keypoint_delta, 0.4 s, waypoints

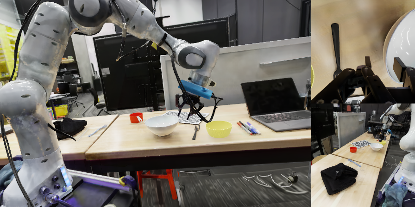R 103 268 829, -39 91 16, -85 -42 31, 42. Camera 367, -3 23 97, 99 12 0

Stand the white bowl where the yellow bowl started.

R495491498489498499491494499
